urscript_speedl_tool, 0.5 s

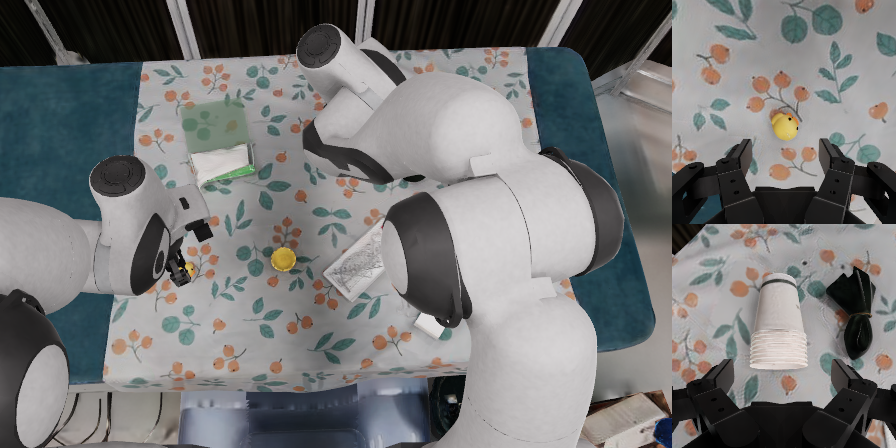R 83 968 624, 29 93 24, 64 0 -77, 85. L -268 1003 344, 0 100 -1, 45 -1 -89, 60. Camera 1080, 2 92 38, 100 -2 0

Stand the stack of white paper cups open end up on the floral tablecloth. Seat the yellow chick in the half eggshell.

speedl(in_tool([0.001, -0.004, 0.017, 0.00, 0.00, 0.00]), a=5) # right
rq_move(0) # right
speedl(in_tool([0.000, -0.001, 0.000, 0.00, 0.00, 0.00]), a=5) # left
rq_move(75) # left
